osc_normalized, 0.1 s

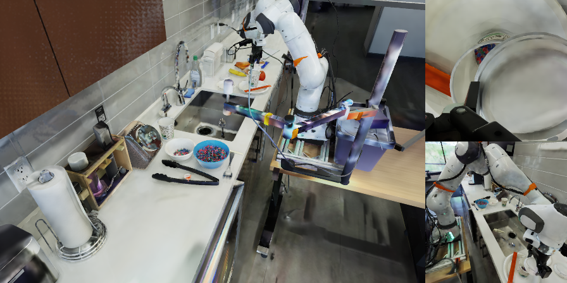R 410 -490 153, 2 -1 -100, -22 -97 0, 83. Camera -17 1316 868, 31 -74 -60, -92 -38 0

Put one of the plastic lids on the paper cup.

[-0.013, 0.006, -0.001, 0.000, 0.000, 0.000, -0.87]
